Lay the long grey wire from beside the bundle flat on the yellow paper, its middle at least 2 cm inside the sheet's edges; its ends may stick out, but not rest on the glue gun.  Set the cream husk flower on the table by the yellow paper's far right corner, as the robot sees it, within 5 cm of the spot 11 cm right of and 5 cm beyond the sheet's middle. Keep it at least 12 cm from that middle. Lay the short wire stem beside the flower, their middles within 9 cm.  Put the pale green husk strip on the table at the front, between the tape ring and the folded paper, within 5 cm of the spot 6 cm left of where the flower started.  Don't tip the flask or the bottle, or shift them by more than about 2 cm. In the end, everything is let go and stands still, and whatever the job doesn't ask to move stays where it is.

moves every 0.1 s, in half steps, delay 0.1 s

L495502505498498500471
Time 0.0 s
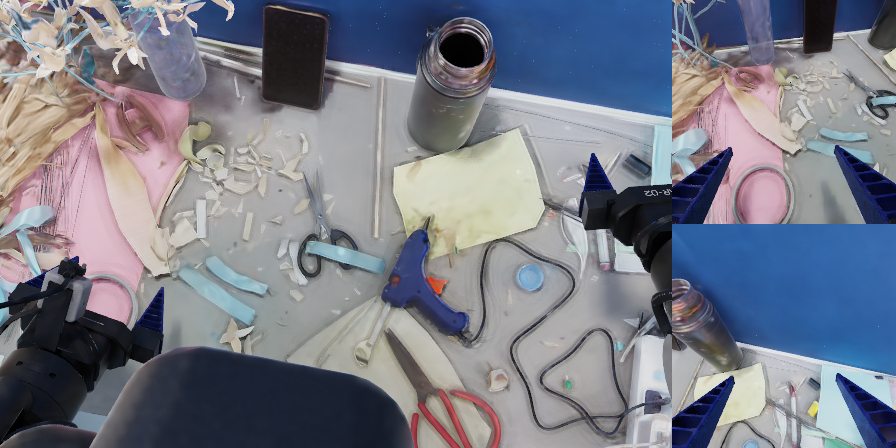C578 R577725316495556583600499507104e583701196 L436760290528557577594501465103e399698177

L490506508498498500471
L480510521496494501460
L471518527492492502469
L463520537488488502460
L456524542486486503467
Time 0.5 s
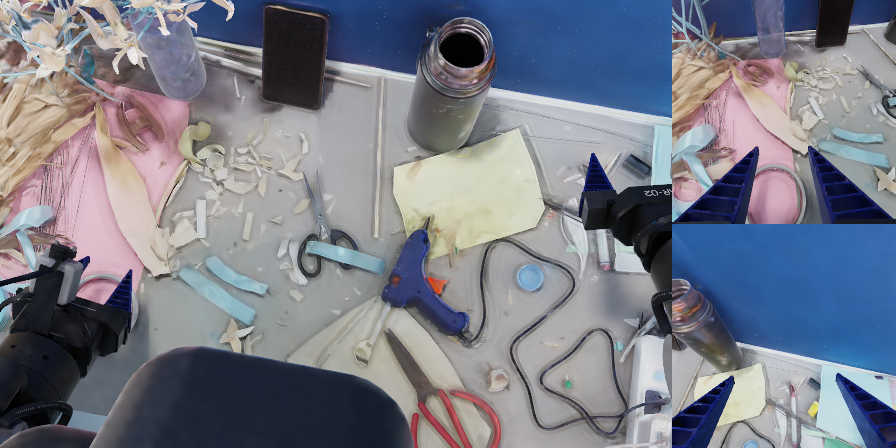C578 R577725316495556583600499507104e583701196 L430764294522563575596501471038e398702182

L453526549488486502472e472538559
L453528547488488502486e464532563
L471518529493494504495
L477516525494494501500
L475522526494492501500
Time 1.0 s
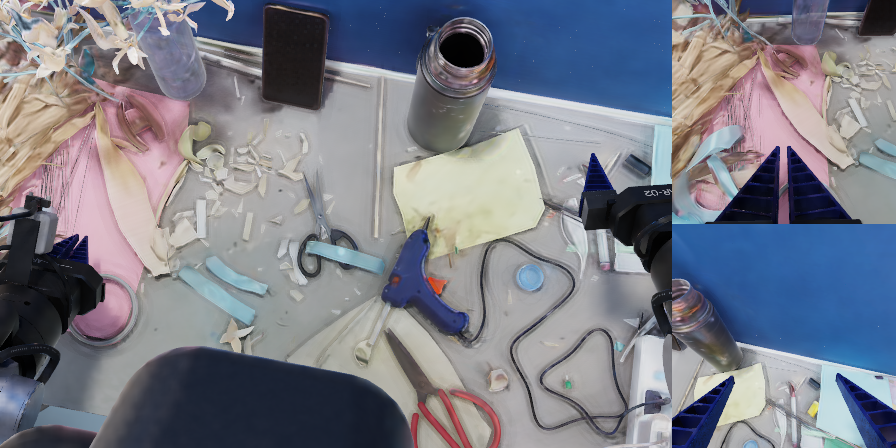C578 R577725316495556583600499507104e583701196 L421770303515570570598500480010e394710193

L473520528494494501500
L485514515496496501500e485506526
L486512513496496501500
L490514512
L488512513498498500500
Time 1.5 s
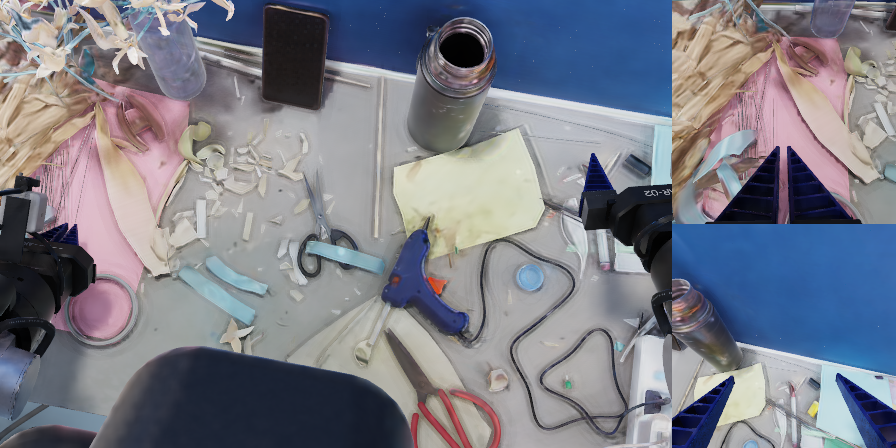C578 R577725316495556583600499507104e583701196 L416774308512573568599499484010e392712199

L490510510
L493506508498498500500
L493504508
L493506508498498500500
L493508508
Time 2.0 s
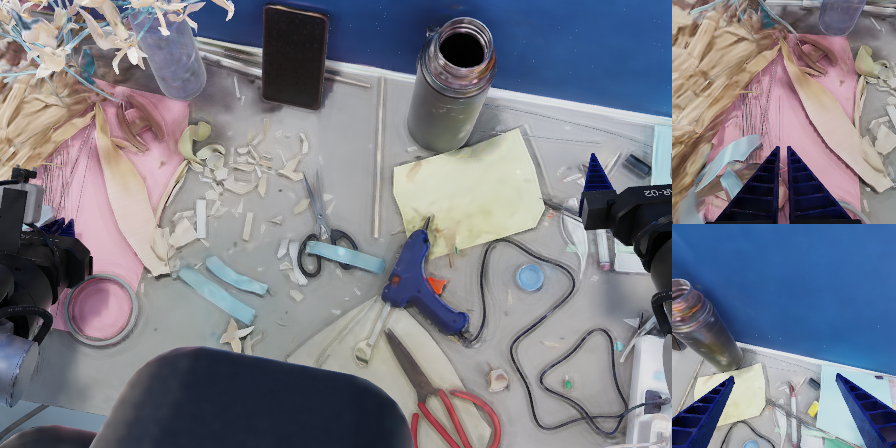C578 R577725316495556583600499507104e583701196 L414776309510574567599500485010e392713201

L493506508498498500500
L495504505
L497500503
hold
hold
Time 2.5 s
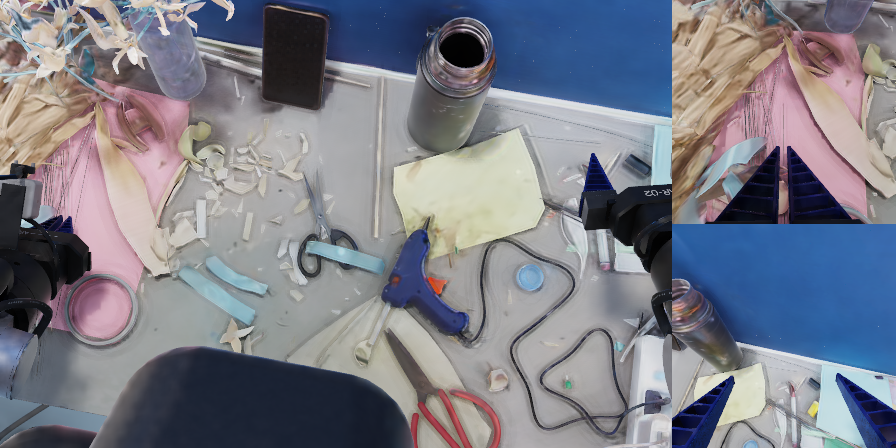C578 R577725316495556583600499507104e583701196 L414777310509574566599500486010e392714203

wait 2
L500508502
L503518503
L503534505
L505546505
L504544501
L504536499
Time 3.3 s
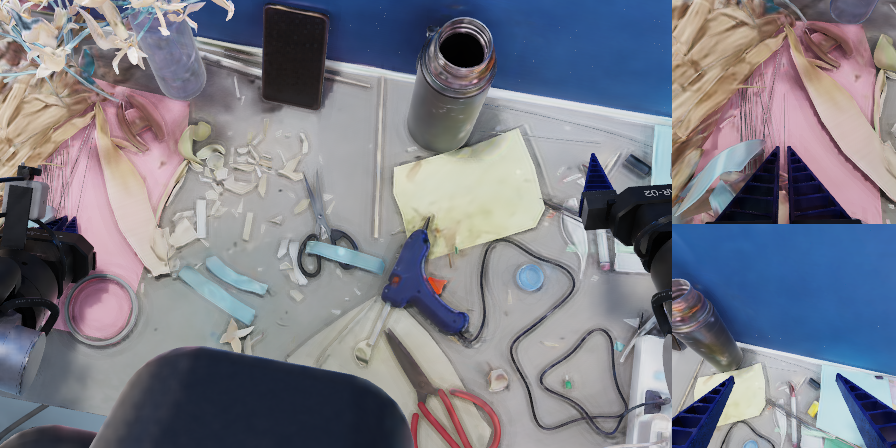C578 R577725316495556583600499507104e583701196 L414785311509574566599500486010e393715204

L502524502
L502516500
L500514492498502500490e492498502
L500514490496502501490e492496502
L498514488
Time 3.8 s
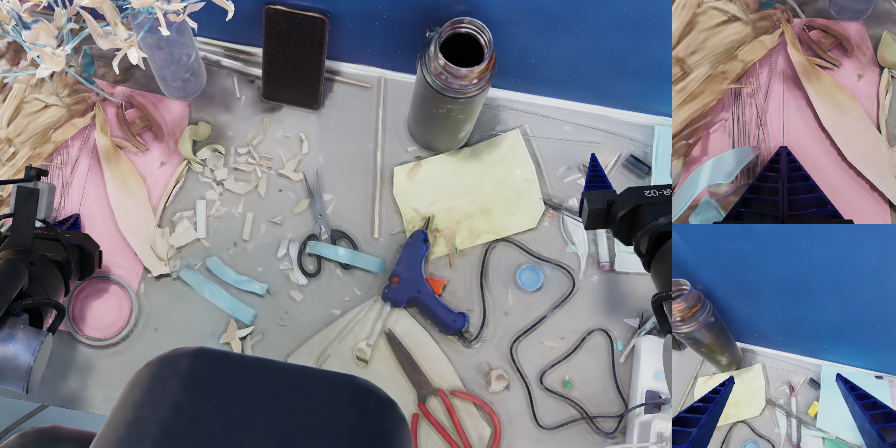C578 R577725316495556583600499507104e583701196 L415786313511573568599499485001e393716205

L496514489
L496514489
L496514489
L498506488
L498498490
L503476493
L506456499
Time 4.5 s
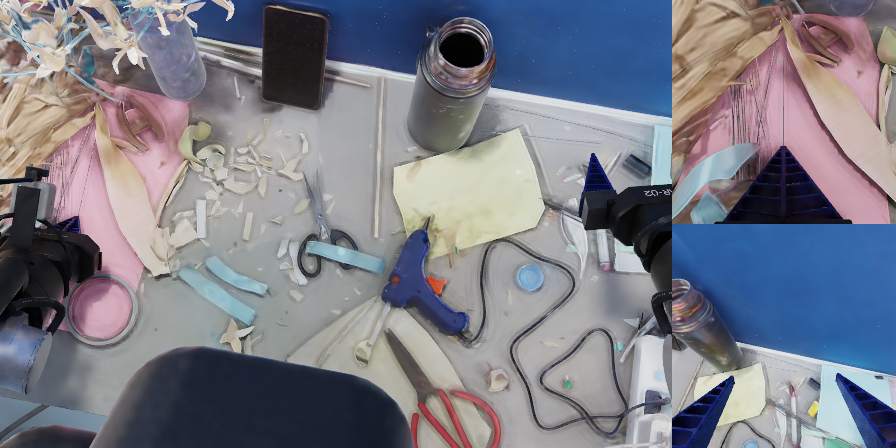C578 R577725316495556583600499507104e583701196 L415785312510575566599500485001e393716206

L518444506
L526444507
L526454509
L522468508
L513486503
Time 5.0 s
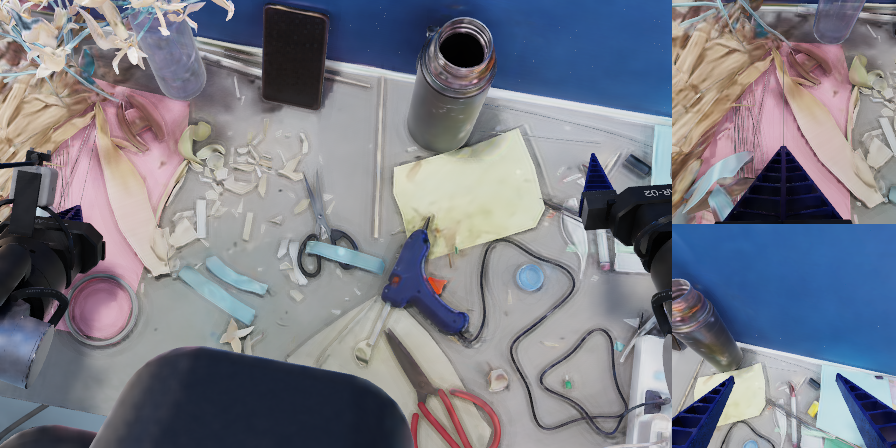C578 R577725316495556583600499507104e583701196 L419773313510575566599500485001e393716206

L507494503
hold
hold
L510500500500502500500
L518498500500506500500
L535498501500514500500
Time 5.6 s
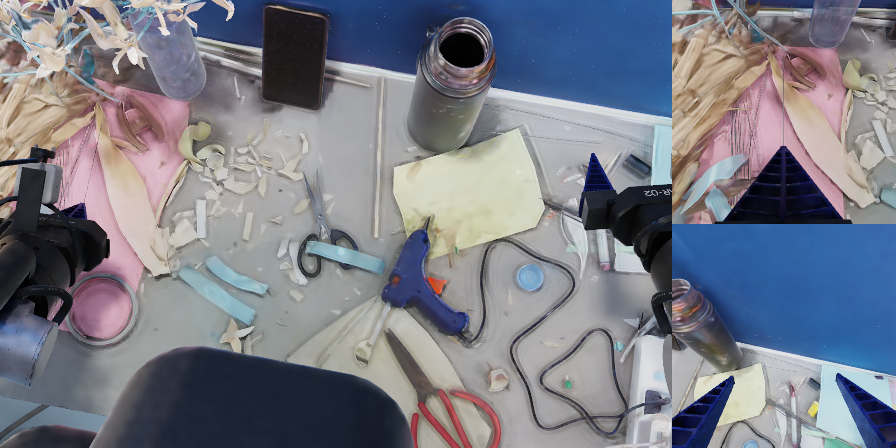C578 R577725316495556583600499507104e583701196 L421773313511574566599500484001e393716208

L547498502500520500500
L562498501500526500500
L570498502500528500500
L574498503500530500500
L574498503500532500500
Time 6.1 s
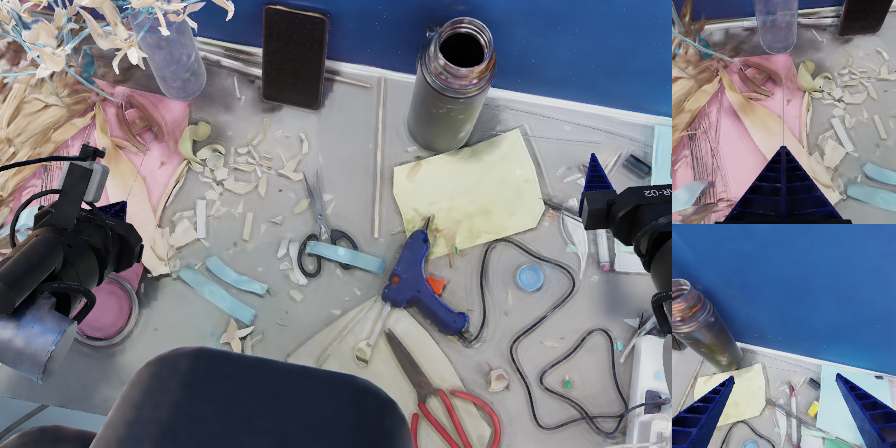C578 R577725316495556583600499507104e583701196 L437772314526574562593499462001e391717214

L572498501500532500500
L572498501500530500500
L572498503500530502500
L572498503500530502500
L572498503500532500500
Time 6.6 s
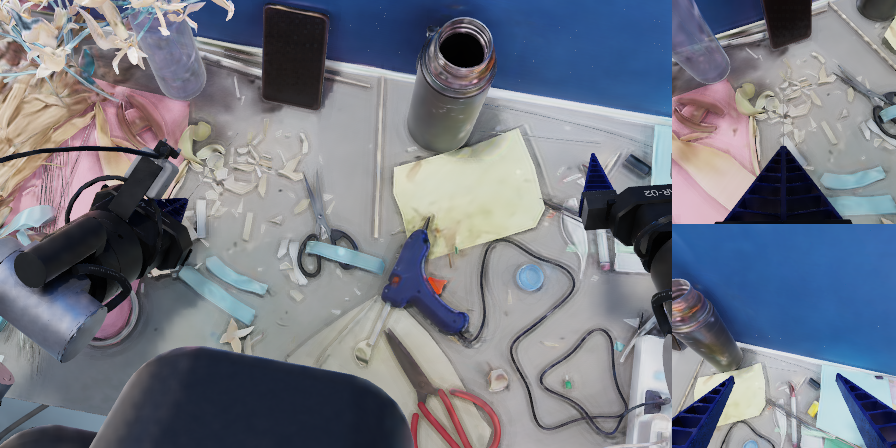C578 R577725316495556583600499507104e583701196 L456771314541574553579500439001e390718226

L572498501500532500500
L570498504502530502500
L572498503500530502500
L572498503500530500500
L572496503500530500500
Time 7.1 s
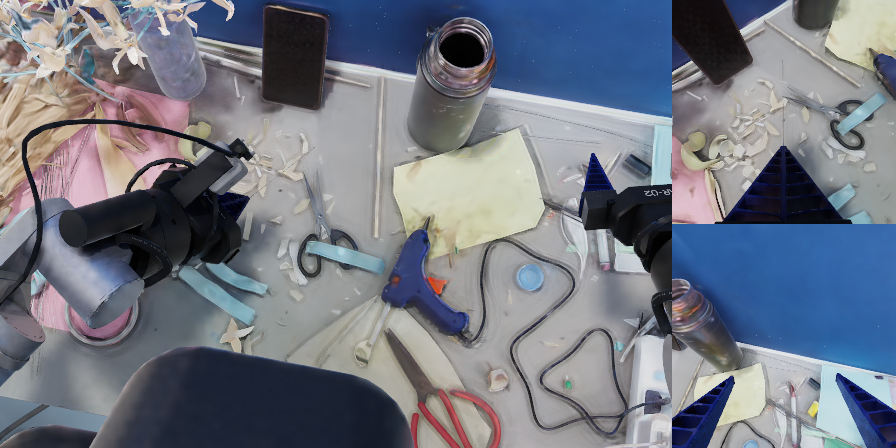C578 R577725316495556583600499507104e583701196 L474770314554574539559500419001e394718240

L572498501500530500500
L574498503502532500500
L572498503500530500500
L572498503500530500500
L573500505500526502500
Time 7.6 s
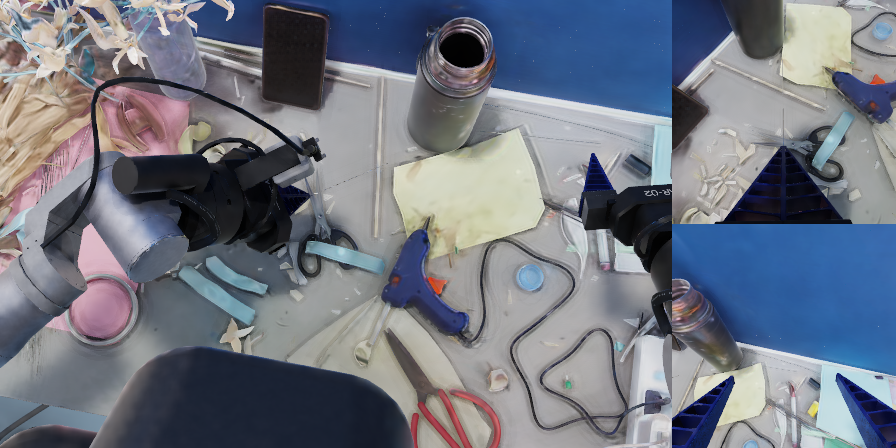C578 R577725316495556583600499507104e583701196 L493769315563574523534499406001e402717255

L571506507500520502500
L573510507500514500500
L570514510500510500500
L570518510
L568520512
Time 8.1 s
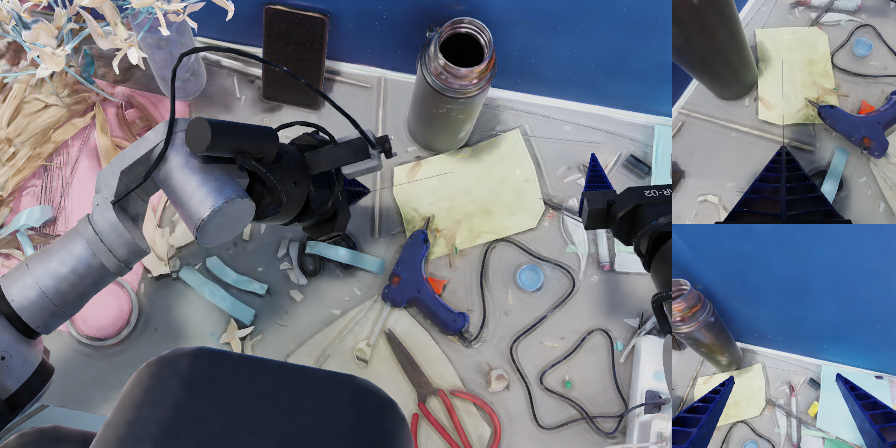C578 R577725316495556583600499507104e583701196 L511772317565574515523500403001e417715265

L566522513
L566520513
L557524510e549476528
L547526508e539474529
L522522508
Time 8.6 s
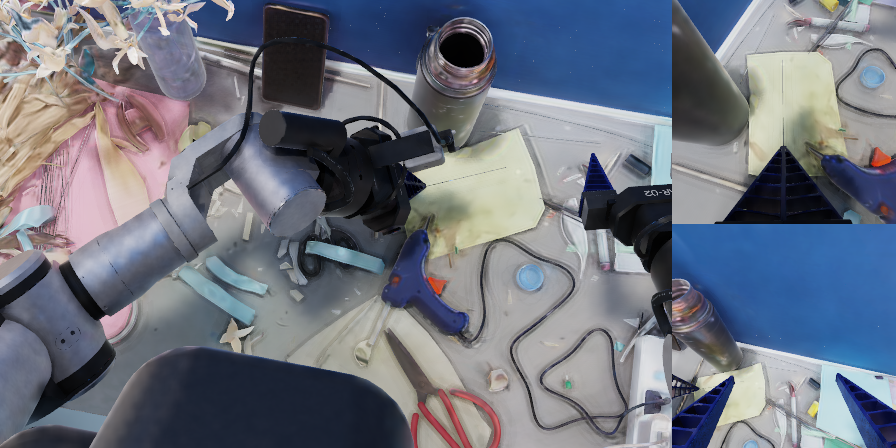C578 R577725316495556583600499507104e583701196 L526777320566574515523500403001e431712269

L517520503
L517522503
L517522503
L511514502e510484516
L508512500e504484518
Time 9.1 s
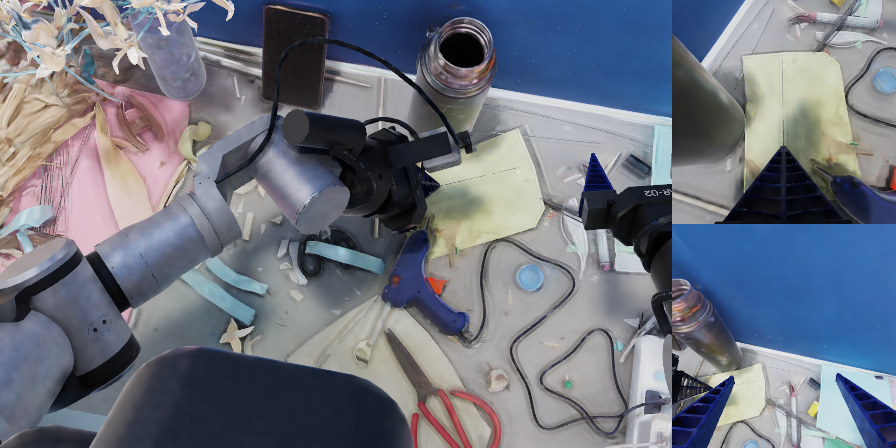C578 R577725316495556583600499507104e583701196 L531781320566574515523499403001e437709271

L503514505
L503514503
L506510501
L506510501
L506510501e508488510
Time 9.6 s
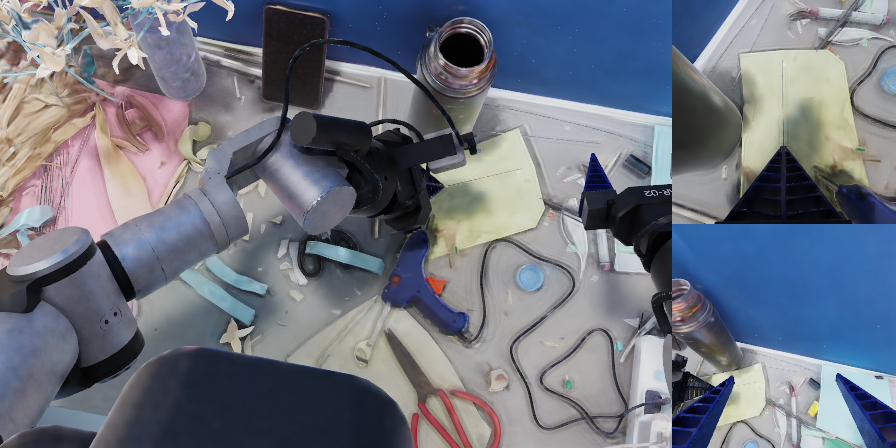C578 R577725316495556583600499507104e583701196 L532784321565574515523500403001e439707273

L506508501e509486512
L499508504
L498504502500500500514
L502500500500500500512
L502500500500500500508
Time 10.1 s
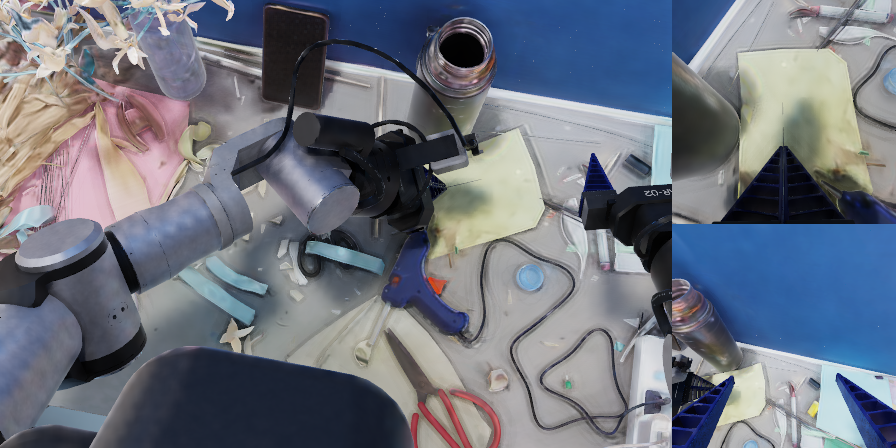C578 R577725316495556583600499507104e583701196 L532786321565574515523499403012e440705274

hold
hold
hold
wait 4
L496494499
L491488498
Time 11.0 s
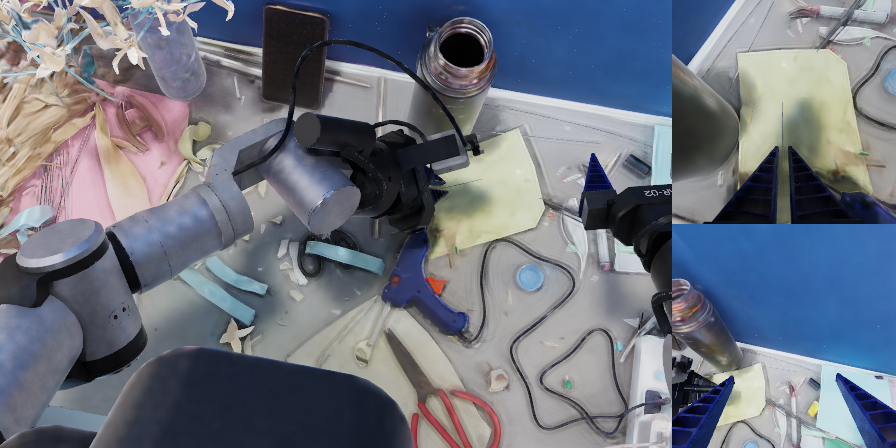C578 R577725316495556583600499507104e583701196 L533785321566574515523500403012e438705275

L481478496
L476470493
R491504498498498500500 L467460489502498500500
R483508495498496498500 L458458484e427496513
R463516491495490497493 L450464478500494500500e424498506
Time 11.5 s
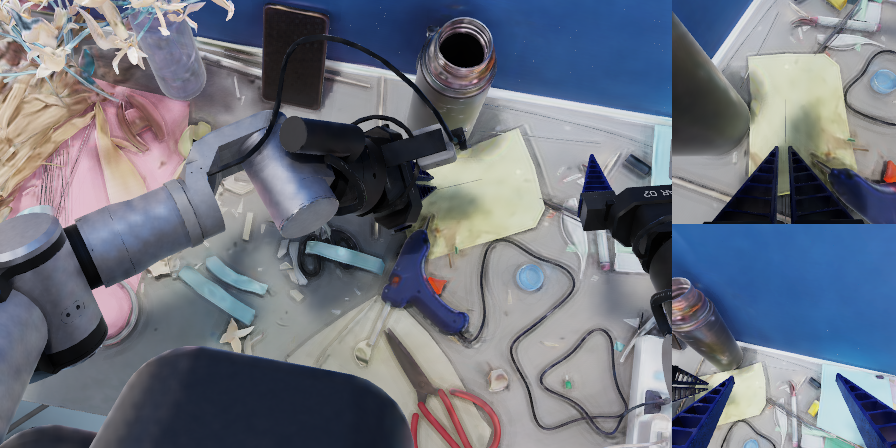C578 R575726315494557582600499508104e582701196 L526776320565574517525500403012e427706275

R449524490493488497493 L446470479500492500500
R438530487491486498492 L441480472498488500500
R434530487489484498500 L433488475500482500500
R434530485489484496494 L433492471500482500500
R434528487491484496500 L432492469498482500500
